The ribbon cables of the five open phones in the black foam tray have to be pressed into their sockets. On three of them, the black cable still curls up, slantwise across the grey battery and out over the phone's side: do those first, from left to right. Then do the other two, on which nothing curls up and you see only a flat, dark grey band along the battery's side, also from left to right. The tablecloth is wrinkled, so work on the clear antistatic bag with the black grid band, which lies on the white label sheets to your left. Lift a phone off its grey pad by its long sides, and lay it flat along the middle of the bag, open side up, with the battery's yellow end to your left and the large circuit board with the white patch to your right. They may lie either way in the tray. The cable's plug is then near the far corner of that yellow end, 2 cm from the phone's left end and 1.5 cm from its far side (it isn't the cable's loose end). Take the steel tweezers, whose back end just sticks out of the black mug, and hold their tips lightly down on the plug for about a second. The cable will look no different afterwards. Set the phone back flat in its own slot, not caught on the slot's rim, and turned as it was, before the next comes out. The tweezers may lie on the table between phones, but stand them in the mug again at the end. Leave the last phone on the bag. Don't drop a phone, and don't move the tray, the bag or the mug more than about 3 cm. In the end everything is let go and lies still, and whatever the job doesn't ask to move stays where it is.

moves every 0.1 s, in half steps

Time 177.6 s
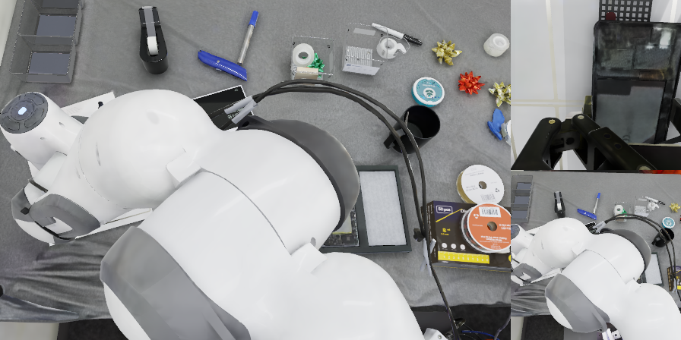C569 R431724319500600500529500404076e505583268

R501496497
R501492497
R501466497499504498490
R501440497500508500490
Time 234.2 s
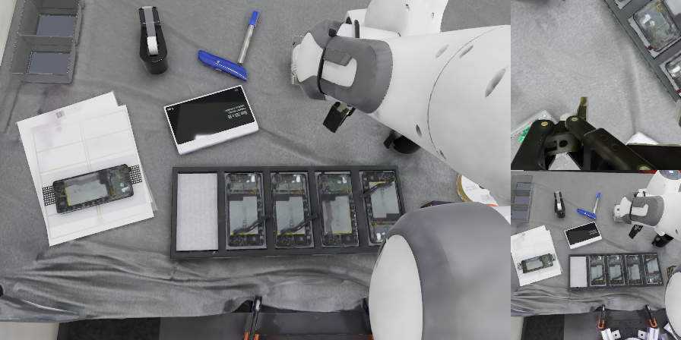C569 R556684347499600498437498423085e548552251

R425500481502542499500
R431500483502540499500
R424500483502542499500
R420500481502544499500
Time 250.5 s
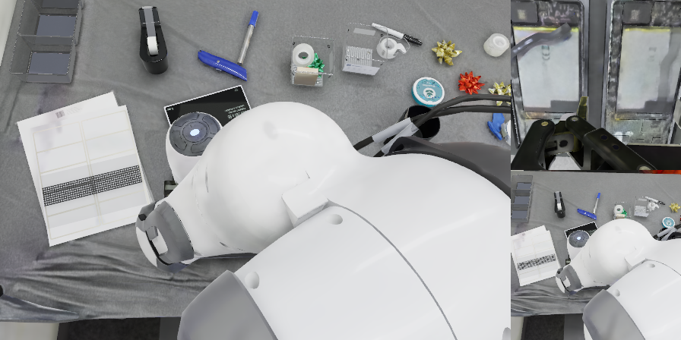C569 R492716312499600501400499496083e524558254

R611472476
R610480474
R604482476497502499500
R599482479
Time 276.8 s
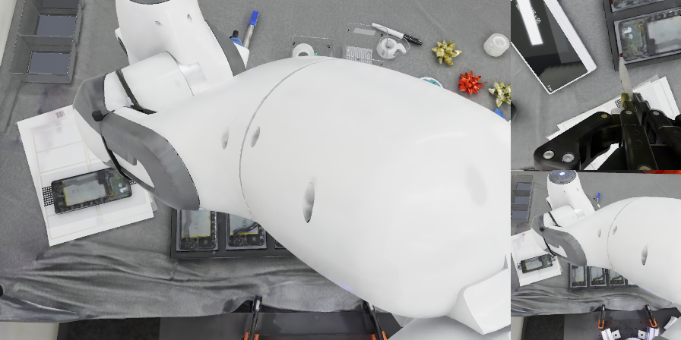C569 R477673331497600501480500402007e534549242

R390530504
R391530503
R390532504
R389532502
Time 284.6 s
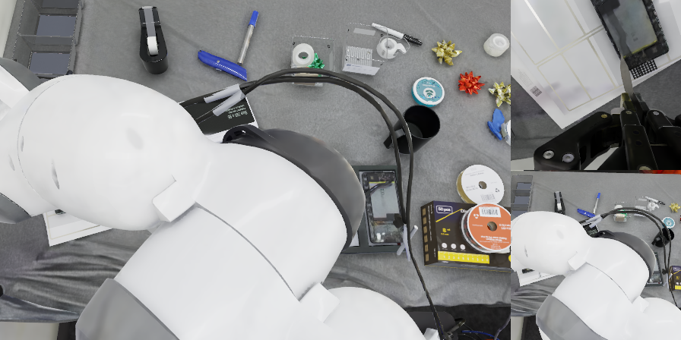C569 R413690326495600503477502403007e505574260

R623446497494496494493
R623450493494496494493
R619450491493496497493
R613450489494496499493
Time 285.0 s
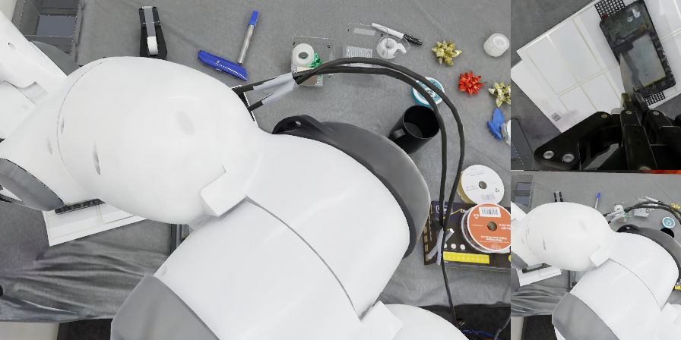C569 R427687329498600503476502403007e511568259

R610452489494496499492
R610452489496496501493
R609452490494496502493
R609452490494496502493
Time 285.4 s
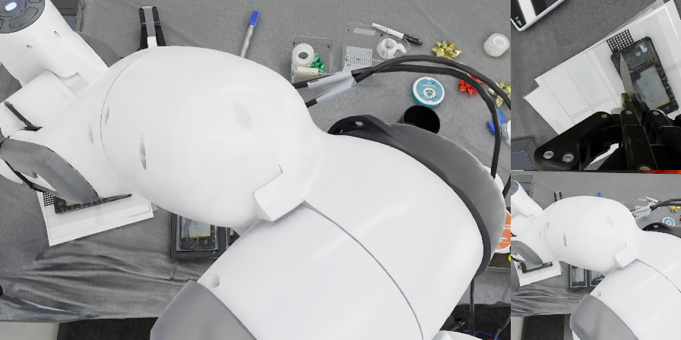C569 R444684332499600502476502403007e519562256

R608452493496496501493
R605454492496496501492
R604454491496496501493
R604456491497496502493
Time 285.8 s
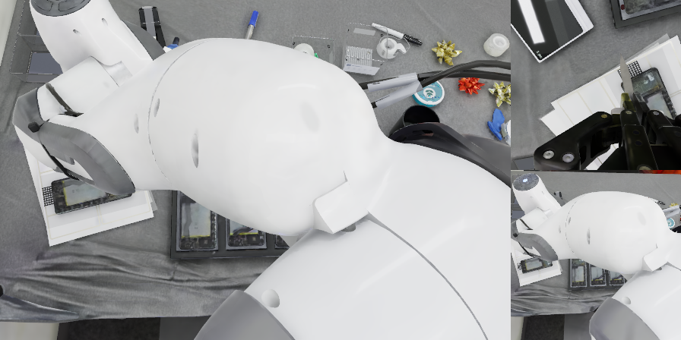C569 R457681334500600502476502403007e524557253

R603456492497496502492
R603456492497496502493
R603456492495496503493
R600456491495496503493
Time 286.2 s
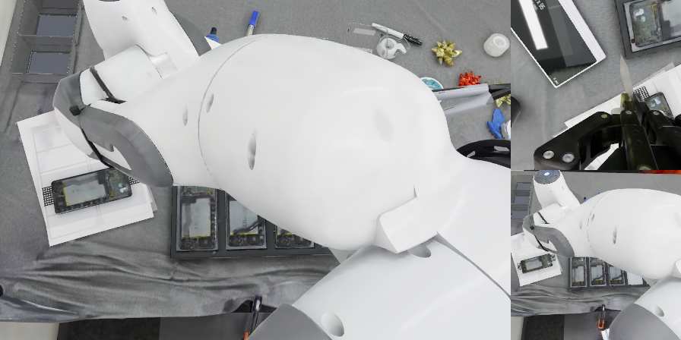C569 R473677338501600502476502403007e530553250

R600458491494496502493
R600458488496496501493
R598458488494496502493
R598460485494496502493
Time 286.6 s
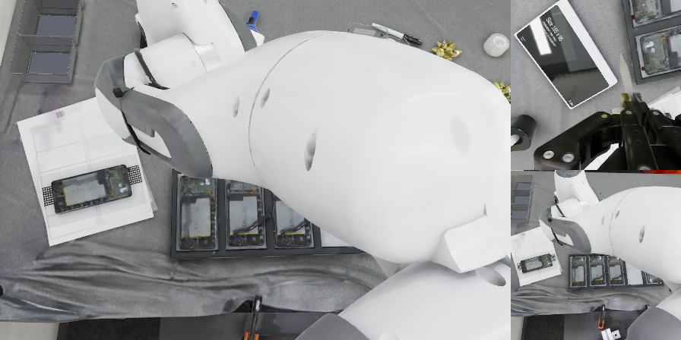C569 R486675340501600502476502403007e534551247

R598462485494496502493
R598464485494496502493
R598468485492496503493
R598470485492496503493
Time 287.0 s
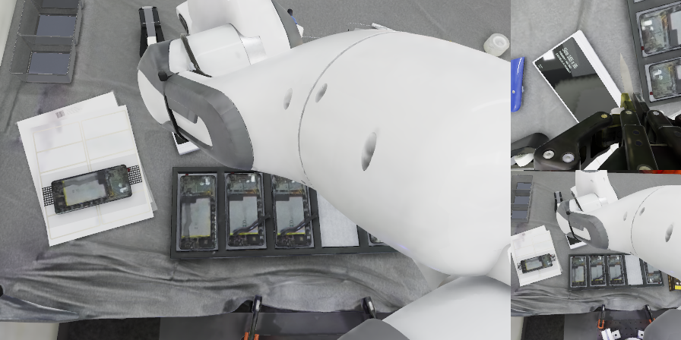C569 R502672344502600503476503403007e539549244

R595470484491496501493
R595474484491496501493
R593474484491496501493
R593476484492494503493
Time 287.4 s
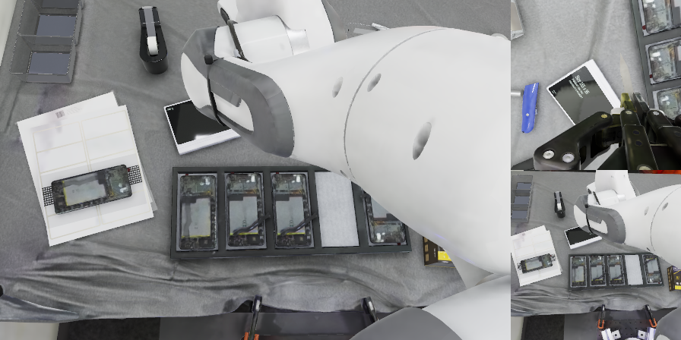C569 R517672346503600503476503403007e542549243

R593478484492494503493
R594480486492496503493
R591480485492496503493
R590480488492496503493
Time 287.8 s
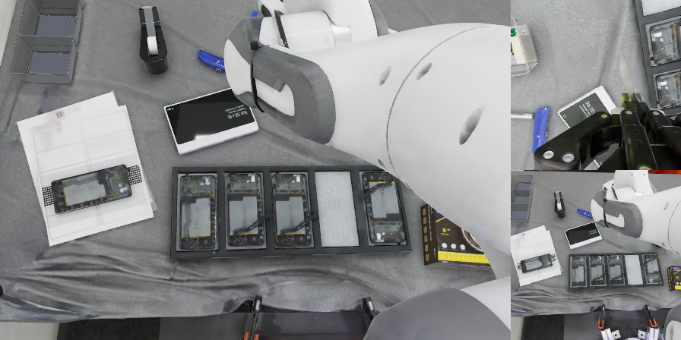C569 R532672348504600502476503403007e545548243

R589480489492496503493
R587482490492496503493
R587482493492496503493
R587482497493496504493
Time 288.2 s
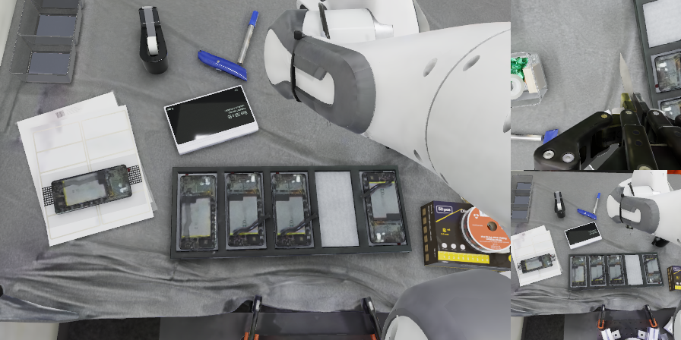C569 R547672349505600502476503403007e547549244

R588484502493494504493
R588484506493494504493
R586486510492496506493
R584488511492496506493
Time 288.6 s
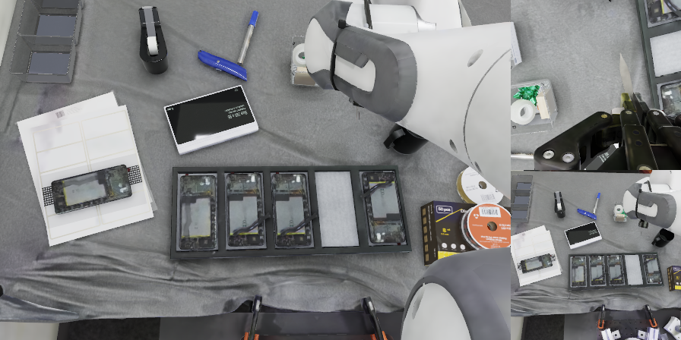C569 R562672351506600502477504403007e550549245

R583490512492496506493
R583490512492496506493
R581490513492496506493
R578490513492496506493
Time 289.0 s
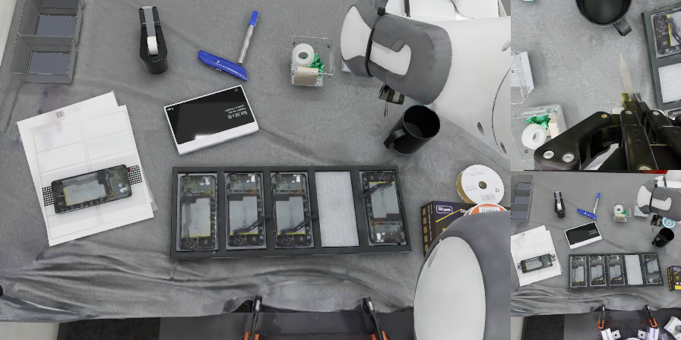C569 R577672353508600502477504403007e553551248

R570488511493496507493
R559488509491496508492
R546488508491496508493
R533486507494496509493
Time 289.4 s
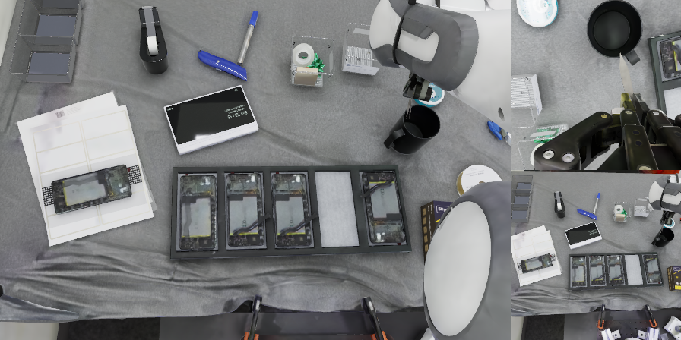C569 R588673355509600501477503403007e556553252

R523486506494496509493
R516486502494496509493
R512484499494496509493
R511484498492498510493
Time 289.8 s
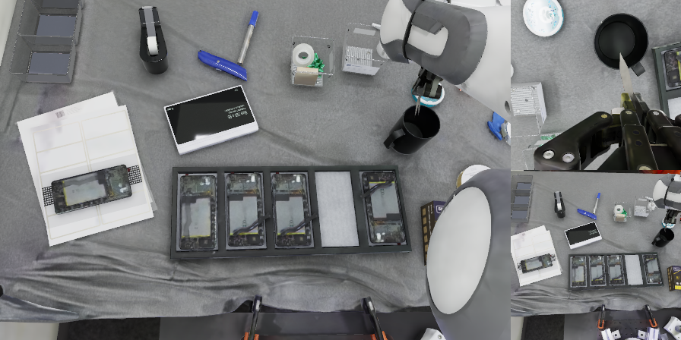C569 R592673357509600501477503403007e557554253

R511484498492498510493
R511484498494498509493
R509484499495496511493
R502486496495496511493
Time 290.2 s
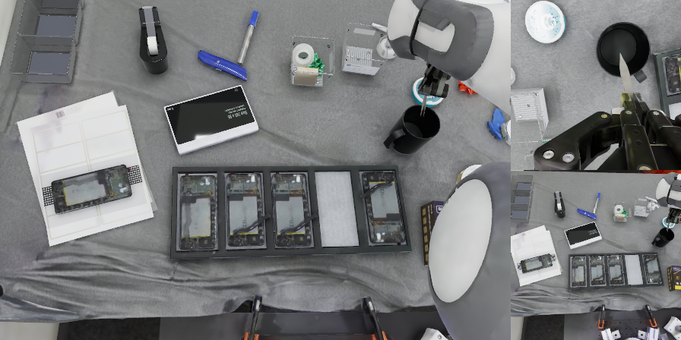C569 R595673357509600501477503403007e558555254

R497484495495496511493
R492484496495498511493
R489484495495498511493
R489484495495498511493
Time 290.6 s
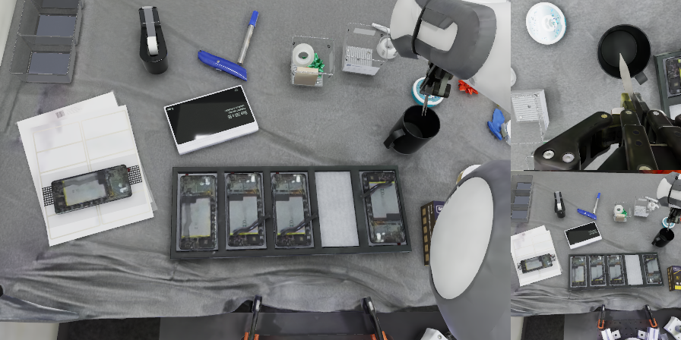C569 R595673357509600501477503403007e558555254

R489484495495496511493
R492486496496498508493
R494490494496498505493
R494496494
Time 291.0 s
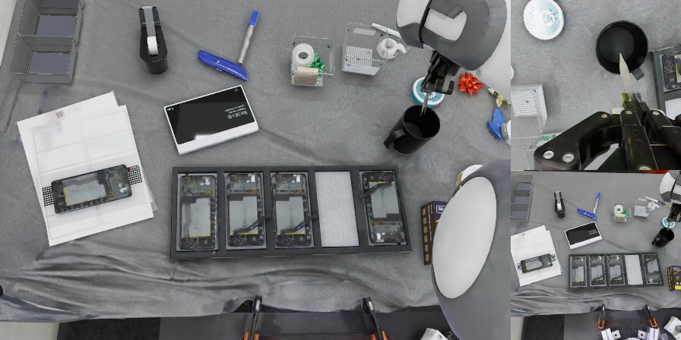C569 R595671357506600499478500402007e558555254

R494498494
R495500496
hold
hold
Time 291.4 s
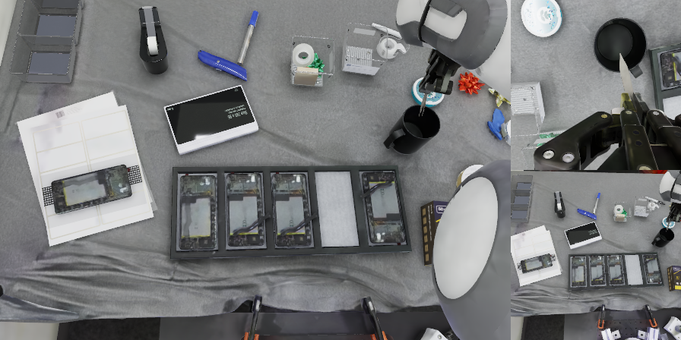C569 R594671357505600498478499402007e558555254

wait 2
R501520497
R499540498
R499568498
R498592501
R501604504
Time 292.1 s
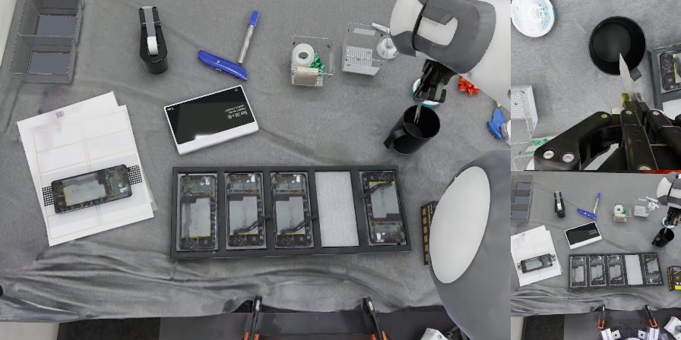C569 R594679355505600496478497402007e559557257

R502600506
R503588508
R504566509
R502546511
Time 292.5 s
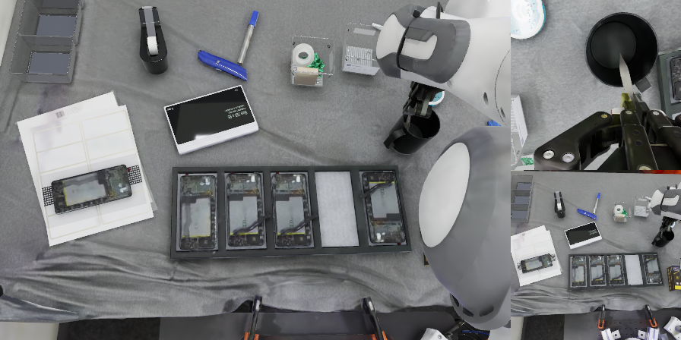C569 R594690355505600496478497402007e560561262

R502526511
R502514511
R502508511506500498525
R502506511506500498525
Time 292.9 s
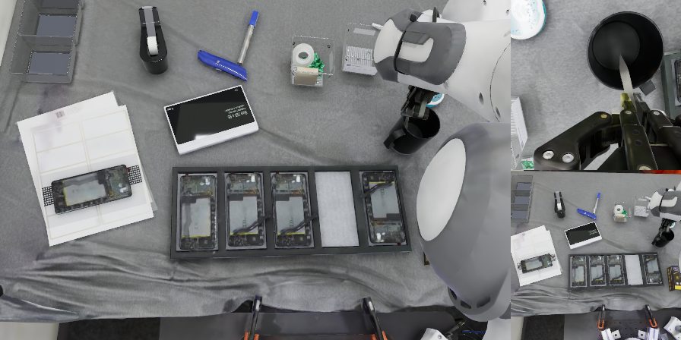C569 R594693356505600497478498402013e560562264

R502506506504500499523
R501506502503500501513
R499488498
R501470497
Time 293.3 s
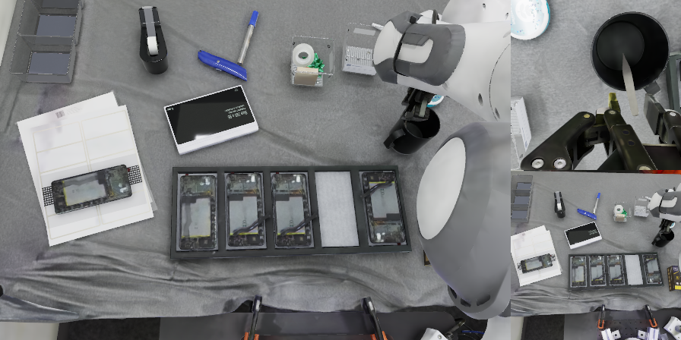C569 R594693357505600498478499402032e560562263

R499440498
R499412498
R498396494497500499540
R497392488496498501540
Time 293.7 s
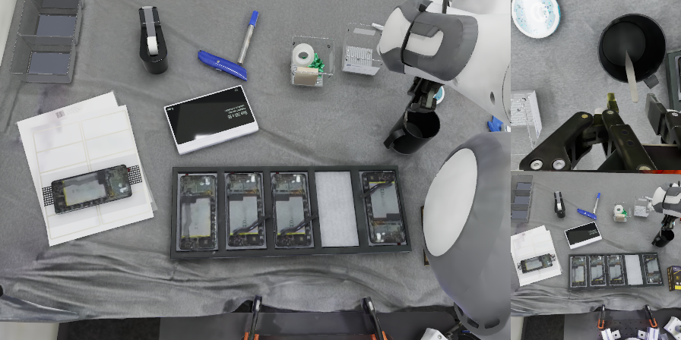C569 R594686358505600501478502403034e560559261

R498420487494498499540
R499450484493498500540
R499476484492500498533
R500488486492500498524
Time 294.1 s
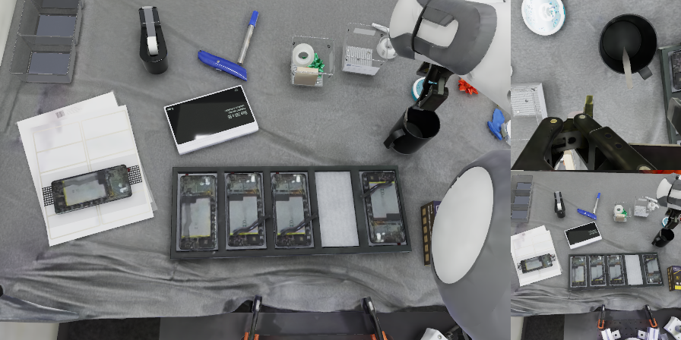C569 R594677358504600501478502402074e559556256

R501492487492500498514
R501490487492500498500
R503490491494500499500
R502490496
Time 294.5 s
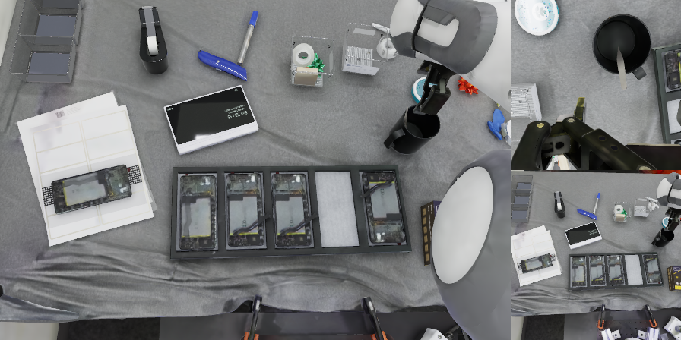C569 R594677357504600499478500402088e559556256

R503490498
R502494499
R502496499
hold
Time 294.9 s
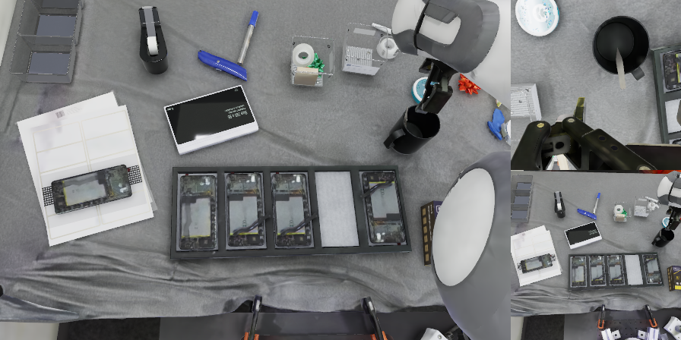C569 R594676356504600498479499402088e559556256

hold
hold
hold
hold
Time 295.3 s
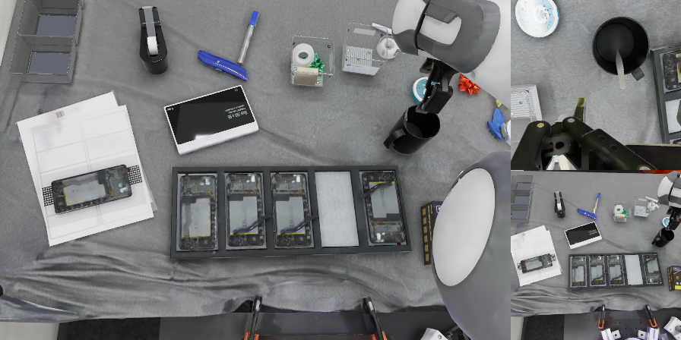C569 R594676356504600498478499402088e559556256

hold
hold
hold
hold
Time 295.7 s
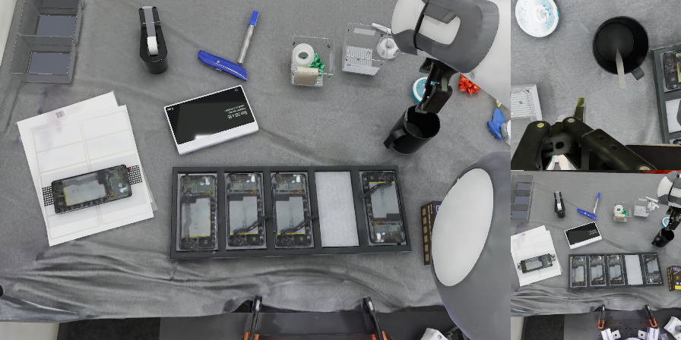C569 R594676357505600498478499402088e559556256

hold
hold
hold
hold
